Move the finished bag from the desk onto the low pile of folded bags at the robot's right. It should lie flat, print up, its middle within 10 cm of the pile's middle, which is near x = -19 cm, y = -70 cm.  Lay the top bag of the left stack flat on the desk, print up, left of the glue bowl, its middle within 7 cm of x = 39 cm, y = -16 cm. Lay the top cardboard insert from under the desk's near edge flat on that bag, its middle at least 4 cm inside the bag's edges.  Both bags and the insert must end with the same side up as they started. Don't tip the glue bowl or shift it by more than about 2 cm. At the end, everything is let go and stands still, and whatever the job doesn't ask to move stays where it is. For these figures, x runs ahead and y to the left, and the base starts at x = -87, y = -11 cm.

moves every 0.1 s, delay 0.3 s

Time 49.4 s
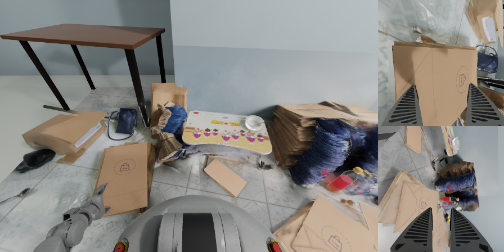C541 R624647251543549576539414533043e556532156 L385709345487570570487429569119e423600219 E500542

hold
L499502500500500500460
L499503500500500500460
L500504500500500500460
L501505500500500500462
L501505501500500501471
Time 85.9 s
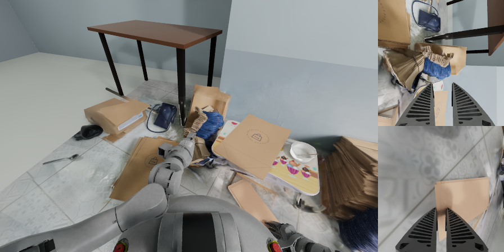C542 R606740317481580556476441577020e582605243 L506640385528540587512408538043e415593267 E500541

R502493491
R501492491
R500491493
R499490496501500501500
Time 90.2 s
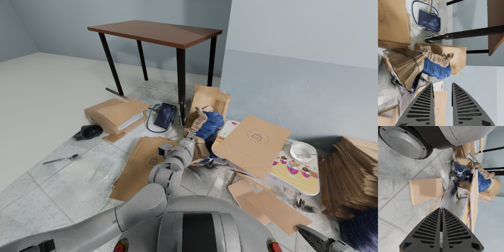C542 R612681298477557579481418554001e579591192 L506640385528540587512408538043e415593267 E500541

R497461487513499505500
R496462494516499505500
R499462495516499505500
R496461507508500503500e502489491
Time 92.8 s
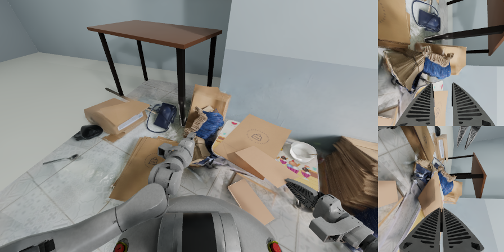C542 R601651339464528589493404527001e593592203 L506640385528540587512408538043e415593267 E500541

R519492559497502492500e520494543
R517491537498502495500e512495526
R510494518e506497512
R504496507
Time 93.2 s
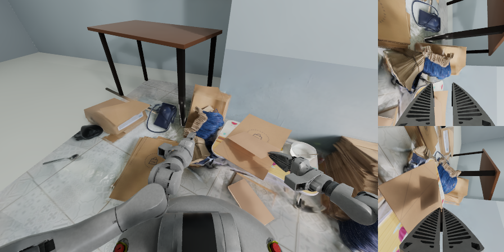C542 R601652373466536587485407533001e604594226 L506640385528540587512408538043e415593267 E500541

R502498502
R502499502
R502499502
R502499501
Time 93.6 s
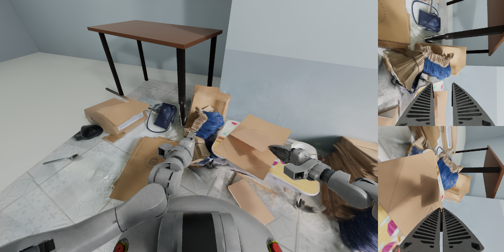C542 R604651380468538587483408534001e607593232 L506640385528540587512408538043e415593267 E500541

R501499501
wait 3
R500506500
R500512500
R501515501
R500510501
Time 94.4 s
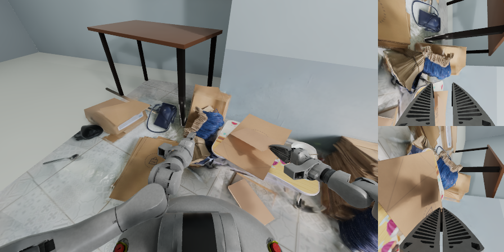C542 R604651380468538587483407534001e607593232 L506640385528540587512408538043e415593267 E500541

R499509499500500500519
R499513497500500500519
R499512497500499500512
R500511497
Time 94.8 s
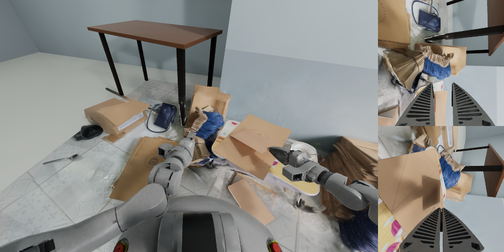C542 R605655380469538587484407534004e606594234 L506640385528540587512408538043e415593267 E500541

R500513497499500500500
R500515496
R500515496
R501512497
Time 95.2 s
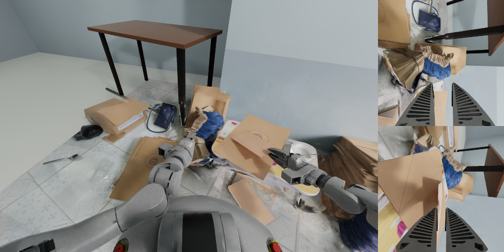C542 R605660379469538587484407534019e605594235 L506640385528540587512408538043e415593267 E500541

R500512498498499501500
R498514498
R499515499498500501500
R499515498
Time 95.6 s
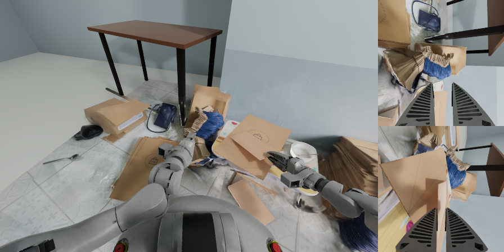C542 R606665378469539587484408535019e604595236 L506640385528540587512408538043e415593267 E500541

R498515498498500501500
R500509493
R502502488
R503501484
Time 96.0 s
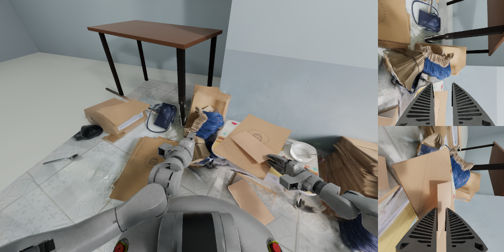C542 R606671377469540586486409538019e603596239 L506640385528540587512408538043e415593267 E500541

R504502484
R502501488
R504485483
R507470477
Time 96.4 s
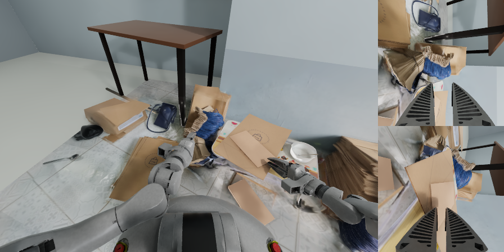C542 R608672373469541586486409539019e604595237 L506640385528540587512408538043e415593267 E500541

R507471470
R505475470
R506474471
R506474471
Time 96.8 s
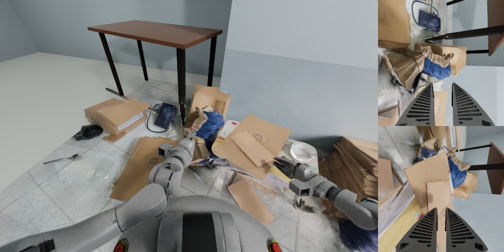C542 R610663368469540586486408537019e607592228 L506640385528540587512408538043e415593267 E500541

R505475471
R504475471
R500487481
R497501490
